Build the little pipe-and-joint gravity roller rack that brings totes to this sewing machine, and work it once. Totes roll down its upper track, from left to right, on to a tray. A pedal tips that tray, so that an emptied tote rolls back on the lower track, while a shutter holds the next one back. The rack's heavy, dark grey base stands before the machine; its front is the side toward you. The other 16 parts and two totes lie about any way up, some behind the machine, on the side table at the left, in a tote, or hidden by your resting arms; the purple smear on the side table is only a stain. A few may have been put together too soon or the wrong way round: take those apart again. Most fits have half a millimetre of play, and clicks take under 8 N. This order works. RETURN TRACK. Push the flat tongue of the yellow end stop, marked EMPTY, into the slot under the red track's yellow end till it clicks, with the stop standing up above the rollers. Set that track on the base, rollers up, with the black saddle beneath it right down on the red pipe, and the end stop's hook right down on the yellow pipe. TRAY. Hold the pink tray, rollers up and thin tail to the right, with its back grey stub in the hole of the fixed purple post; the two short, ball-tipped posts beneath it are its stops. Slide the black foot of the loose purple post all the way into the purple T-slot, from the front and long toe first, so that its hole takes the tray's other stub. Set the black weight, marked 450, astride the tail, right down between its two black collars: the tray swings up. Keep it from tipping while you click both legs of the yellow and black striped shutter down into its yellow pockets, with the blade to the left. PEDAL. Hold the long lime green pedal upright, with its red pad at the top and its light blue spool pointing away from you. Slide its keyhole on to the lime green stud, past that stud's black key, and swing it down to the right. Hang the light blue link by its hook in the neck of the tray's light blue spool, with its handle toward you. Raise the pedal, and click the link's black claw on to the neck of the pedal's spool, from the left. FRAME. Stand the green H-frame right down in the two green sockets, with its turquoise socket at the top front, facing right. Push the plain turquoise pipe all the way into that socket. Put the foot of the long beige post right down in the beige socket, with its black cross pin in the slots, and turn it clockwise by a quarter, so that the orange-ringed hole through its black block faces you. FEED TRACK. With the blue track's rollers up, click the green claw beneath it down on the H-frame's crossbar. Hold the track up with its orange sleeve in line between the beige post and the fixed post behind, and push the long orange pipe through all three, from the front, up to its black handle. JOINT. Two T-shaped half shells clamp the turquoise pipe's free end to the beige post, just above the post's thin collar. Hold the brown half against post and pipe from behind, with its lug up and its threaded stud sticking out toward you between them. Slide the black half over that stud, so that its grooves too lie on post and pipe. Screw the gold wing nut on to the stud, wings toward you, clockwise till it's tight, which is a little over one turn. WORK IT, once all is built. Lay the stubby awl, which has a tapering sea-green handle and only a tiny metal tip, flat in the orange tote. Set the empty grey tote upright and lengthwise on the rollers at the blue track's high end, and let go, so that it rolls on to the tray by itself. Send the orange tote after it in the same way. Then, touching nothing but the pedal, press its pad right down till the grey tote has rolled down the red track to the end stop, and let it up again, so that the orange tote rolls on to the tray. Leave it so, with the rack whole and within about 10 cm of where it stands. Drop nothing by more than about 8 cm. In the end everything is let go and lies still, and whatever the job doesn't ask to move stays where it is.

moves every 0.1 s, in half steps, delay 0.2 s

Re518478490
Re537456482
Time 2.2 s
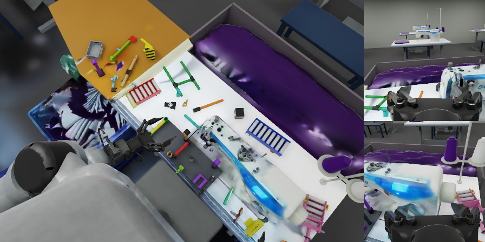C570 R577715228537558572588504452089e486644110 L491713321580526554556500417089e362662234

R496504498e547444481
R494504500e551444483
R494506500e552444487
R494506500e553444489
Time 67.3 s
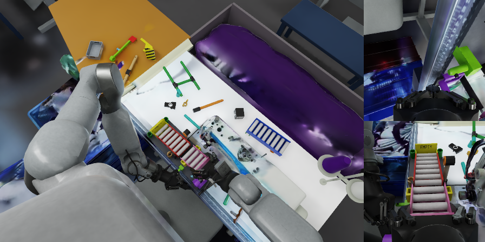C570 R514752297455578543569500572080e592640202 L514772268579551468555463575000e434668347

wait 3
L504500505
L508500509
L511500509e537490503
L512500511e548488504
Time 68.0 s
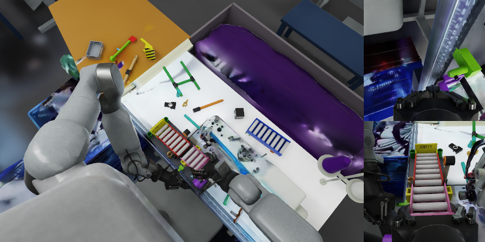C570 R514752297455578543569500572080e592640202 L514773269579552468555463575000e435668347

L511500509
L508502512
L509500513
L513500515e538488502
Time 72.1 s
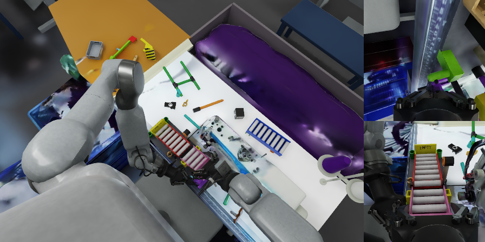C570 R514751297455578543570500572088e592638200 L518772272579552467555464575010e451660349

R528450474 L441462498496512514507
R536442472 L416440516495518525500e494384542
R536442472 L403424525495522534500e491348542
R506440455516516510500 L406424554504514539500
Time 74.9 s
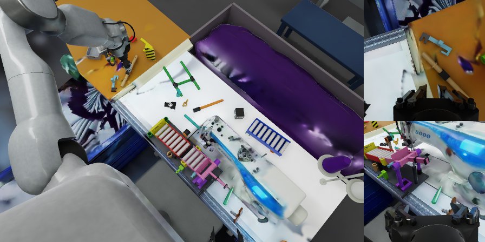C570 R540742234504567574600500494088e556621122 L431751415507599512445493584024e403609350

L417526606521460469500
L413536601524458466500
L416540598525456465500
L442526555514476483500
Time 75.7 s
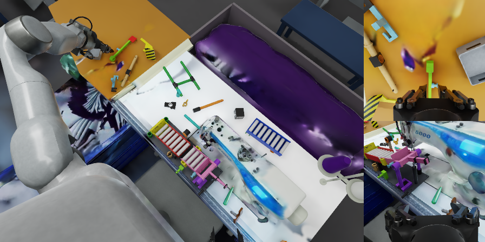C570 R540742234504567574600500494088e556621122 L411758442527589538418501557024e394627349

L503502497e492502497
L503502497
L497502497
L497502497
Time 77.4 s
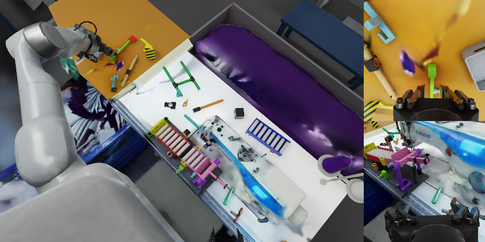C570 R540742234504567574600500494088e556621122 L413767443527588538418501557031e401635352

L506516513
L506510510
L507504508
L504500505
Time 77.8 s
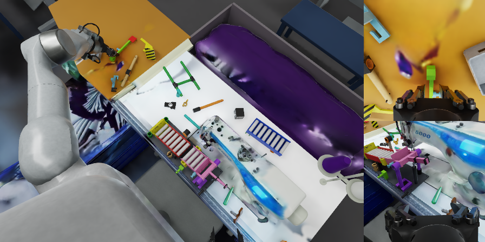C570 R540742234504567574600500494088e556621122 L414771445527588538418500557031e405641352

L505498503
L505500503
L505500503
L505498503
L504498502
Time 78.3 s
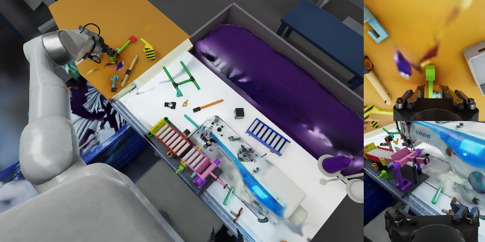C570 R540742234504567574600500494088e556621122 L414771446527588538418500557031e406642352

L504498502
hold
L501500502502500499469
L500500500500500500469
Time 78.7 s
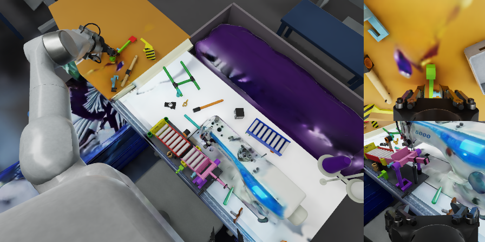C570 R540742234504567574600500494088e556621122 L415771446527588539418500557026e406642352

L499502498500500500480
L499502498500500500493
L499502498500500500493
L499500498500500500493
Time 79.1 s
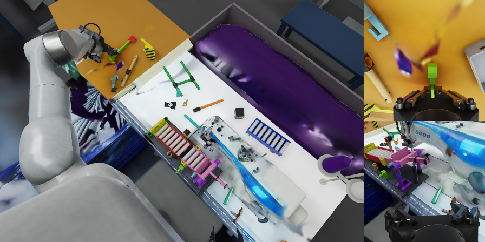C570 R540742234504567574600500494088e557621123 L415771446527588539418500557008e405640352

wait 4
R491476521515486484460 L500484500
R483452541532472467460 L500466500
R471456540534466463460 L499436477500506494493
R467460539533464464465 L501422449500512487493
R466462540533462464477 L507426415498514476493
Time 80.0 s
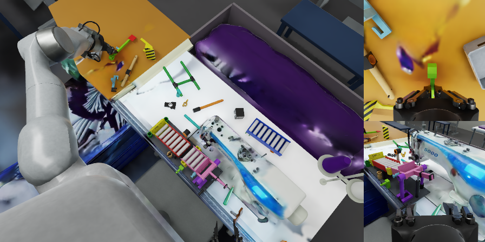C570 R537734241503550586598480508047e560623125 L415764444529588538420500560008e398635349

R467464539531462463488 L521432395497516471493
R464468538531460463500 L529438386497516471493
R464470538531460463500 L545436390497514469493
R467474539531460463500 L559422397499514464493e401556363
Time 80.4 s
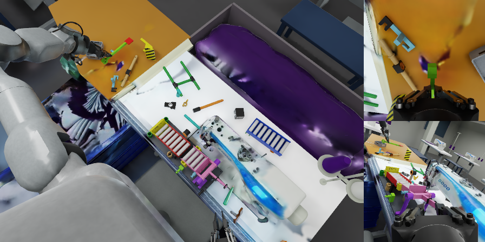C570 R530725249488529595583450525023e569629134 L413752423544585530429513569008e373628333

R467474539531458463500 L551422403500512466493e441508403
R469476537531458463500 L545444393498516473493
R474474538531458463500 L542456385495516475493
R474474538531458463500 L548458387494516474493
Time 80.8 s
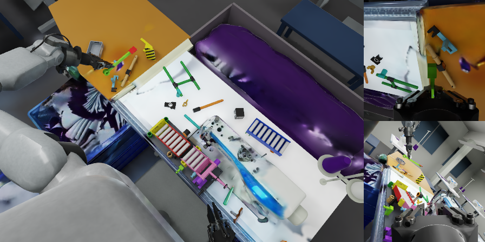C570 R522719256465513593556424532023e577633143 L424739400565573522441529575008e355637309

R477472538534458463500 L553458389494516474493e482472460
R476474536534458463500 L550466386492516475493e486462475
R477474538531458463500 L550470383490518477493
R477474538533458464500 L547472383489516475493
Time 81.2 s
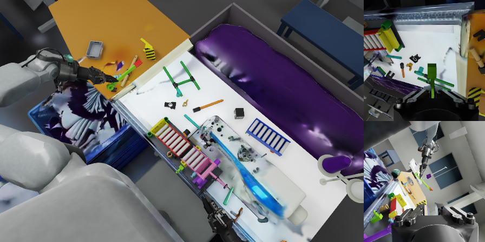C570 R516715262440506580524406525023e583635154 L435731377580560510458543580008e350635297

R478474539534458463500 L547472383489516475493
R477480541534458463500 L546474382488516476493e496472495
R475480542535458464500 L546474382488516476493e499468508
R471490543535458464500 L547480376486516478493
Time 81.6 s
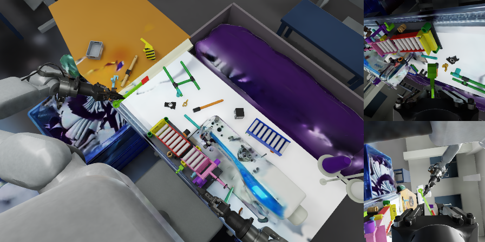C570 R511710269419509557490401501023e589635169 L446723350591542495479556580008e348632293

R470496544534458463500 L549480379485514476493
R472502545535458464500 L550480381484514475493e509496529
R474506546537458466500 L553482384484514475493e516498549
R474516543538458465500 L556494381483516477493
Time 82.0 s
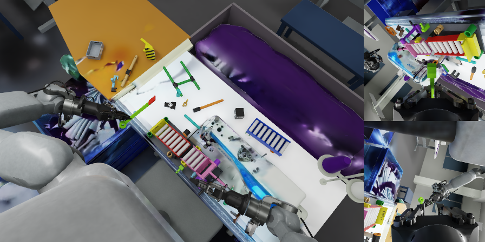C570 R506710276409519537470408474023e592633184 L455719328595526483496564576008e349630295

R477518541540458466500 L561496384482516476493
R487508525523476480500 L569500391482516476493e534558568
R495500512506494495500 L573506395482514476493e526588530
L577516402483514477493
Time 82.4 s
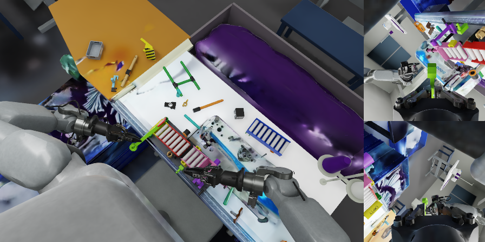C570 R502713283407532520463425445023e593631200 L468718304595506470516572567008e353638303

L581520410483512477493
L577522427484508482493e520640404
L569522439487508485493e527630384
L539514475493502492493
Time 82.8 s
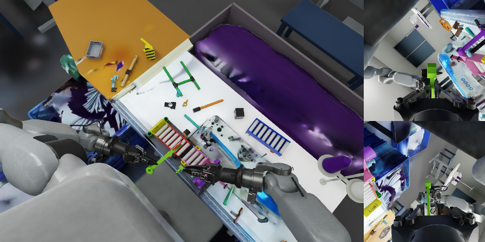C570 R502713283407532520462425445023e593631202 L484721283591488461534576556007e357659298

L512506505
L498506507
L500506506
L500504506
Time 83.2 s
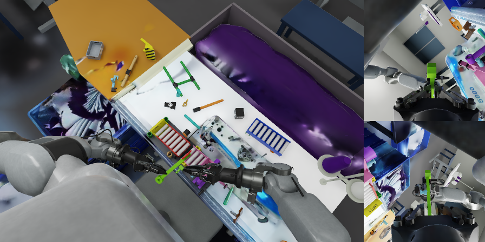C570 R502714283407532520462425445023e593631202 L489722280590483460538576553008e359671287

hold
hold
hold
hold
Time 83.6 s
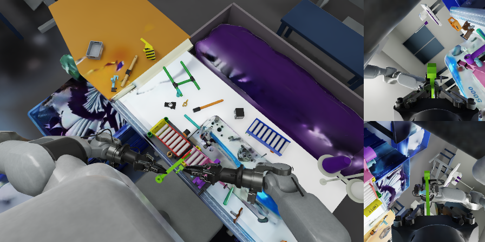C570 R502714283407532520462425445023e593631202 L489722280590484460537576553008e359671287

R487506503
R475512505
R466512503
R464512504498498501500
R467508505
R468506506
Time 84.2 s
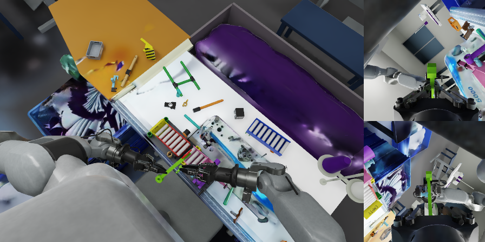C570 R497717284408532520462425446023e592633205 L489722280590484460537576553008e359671287

R474504504
R477502501
R486500502
R490498501
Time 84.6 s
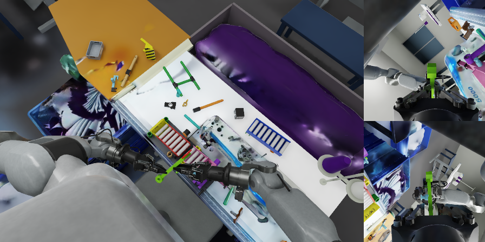C570 R493718285407532520462425446023e592634207 L489722280590484460537576553008e359671287

R496498501
R497498500
hold
hold
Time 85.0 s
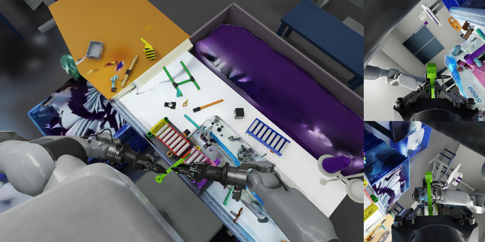C570 R491718285407532520463425446023e592635208 L489722280590484460537576553008e359671287

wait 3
R500498500500500500476
R500498500500500500476
R500500500500500500487
R500498500500500500493
R500498500500500500493
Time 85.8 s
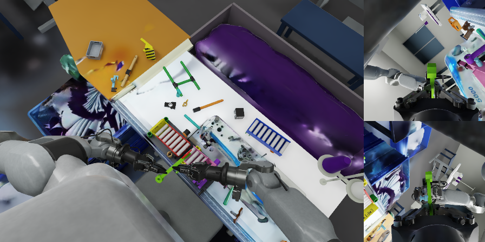C570 R491718285407532520462425446007e592635208 L489722280590484460537576553008e359671287

R500498500500500500493
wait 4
L500502500500500500516
L500502500500500500516
L499502498500500500513
hold
hold
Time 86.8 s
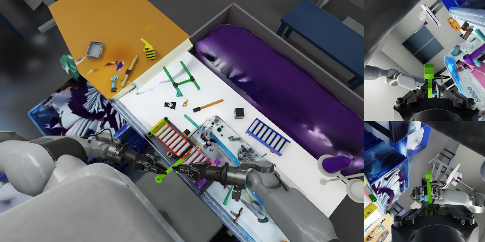C570 R491718285407532520463425446007e592635208 L489723281591484461537576553022e359671287

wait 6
L487500506
L473502515
L453512535491496505500e486490465
L440516546484492509500e484488451
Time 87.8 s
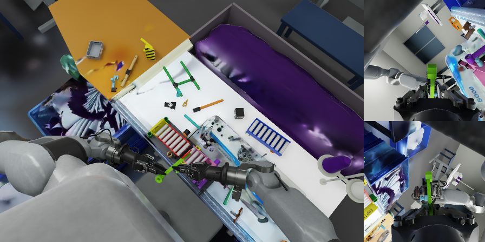C570 R491718285407532520463425446007e592635208 L487722281590483460538576553022e359670286

R500528500511502482493 L444518558466482519500
R499556498524504464493 L457516566451478523500
R493558492527502458493 L460514558447478524500e479466463
R492556491527500458493 L461516559446478526500e478462459
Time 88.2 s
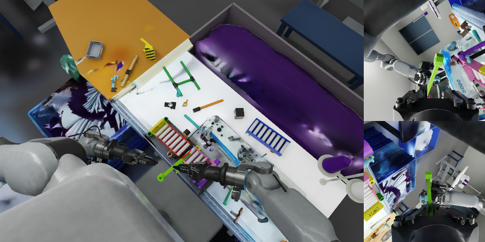C570 R492725286413543525451436440007e592634207 L476725292595484474524590535022e355665280

R491556489526500459493 L463510561447476524500
R490556488526502459493 L463508561447478524500
R488556489526502459493 L462508557446480523500
R485556486524500461493 L463508555449480523500
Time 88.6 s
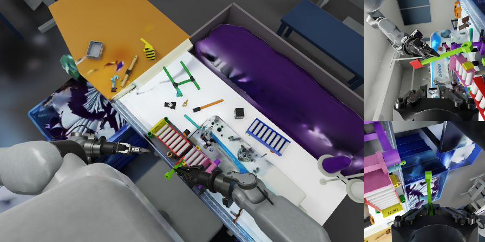C570 R493739287435564540432474431007e592632206 L467729307600498498501600491022e350655275

R481550484521498466493 L463508555449480523500
R480546483518500472493 L465504554446480523500e485416560
R483526486508500485493 L466506556446480523500e495404589
R488510489 L468508549447482524500
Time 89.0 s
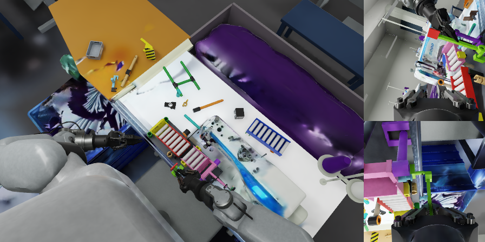C570 R493748287451570551429501430008e592635209 L459732318598515511492589456022e348642279

R496500498 L465508548447482524500
R497500497 L468506551447482521500e523410588
R497500497 L469506553447482521500e529416583
L468508549446482523500
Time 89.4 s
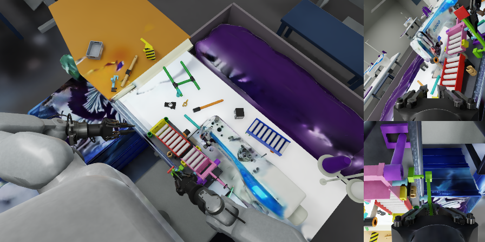C570 R492749286452571552429503430007e591637211 L451734330591537517489562422022e349624294

L468506551446482523500
L469506556449482523500
L467506560449480523500
L465508561449480523500
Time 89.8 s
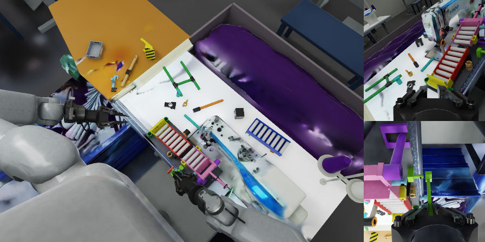C570 R492749285452571551429503430007e591637211 L443737339581558510495523403022e353613305

L483502541474490512500
L497498521
hold
hold
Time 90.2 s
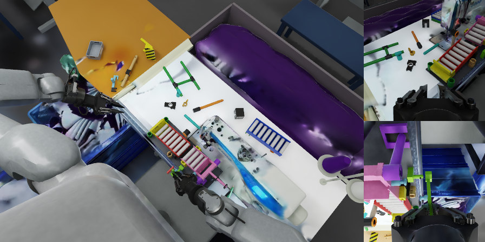C570 R492749285452571551429503430007e591637211 L439738347574567503503500400022e355611308

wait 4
R503500503
R507498508
R509498511501498502493
R512498514
R515500514503500497493
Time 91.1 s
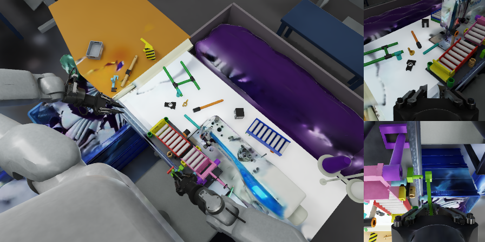C570 R492749286451571551430502429007e591637211 L439738347574567502503500400022e355611308

R512500511
R510500512
R512500514
R512498514
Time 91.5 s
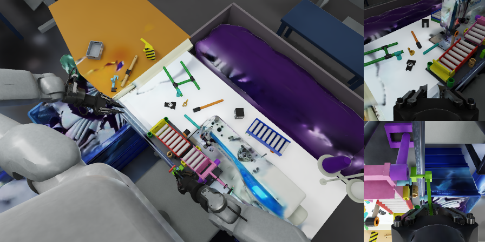C570 R493750287451571551430503429008e591636211 L439738347574567502503500400022e355611308

R510498512
R512498514
R510498512
R512498514
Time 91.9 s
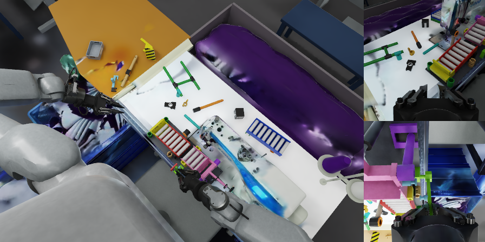C570 R495750289451571551430503429008e591635211 L439738347574567502503500400022e355611308

R512498514
R513498515
R509498511
R505498509
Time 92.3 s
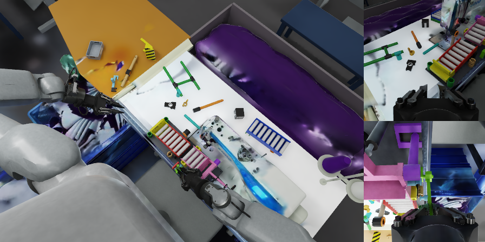C570 R497750290451571551430503429008e591635211 L439738347574567502503500400022e355611308

R504498507
R502498506
R504498505
R504498505
R504498505
R501498504
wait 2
R504498499505502506493
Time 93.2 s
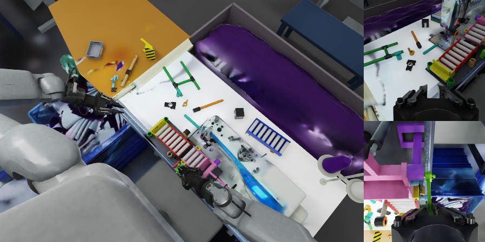C570 R497749291451571551430503429008e591635211 L439738347574567502503500400022e355611308

R509498498509502511492
R512500495508502512492
R510500494509500511493
R509500492512500511493
R509500492510502512493
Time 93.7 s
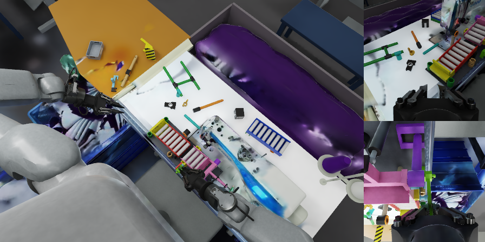C570 R499749290446563556430502429007e592637206 L439738347574567502503500400022e355611308

R509502492510502512493
R508502491510500512493
R506502492508500509493
R503502497504502505493
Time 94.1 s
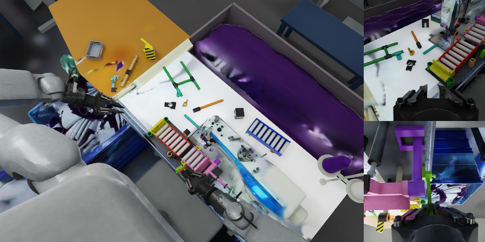C570 R500750288441554560429502429007e592640202 L439738347574567502503500400022e355611308

R502500499
hold
hold
hold
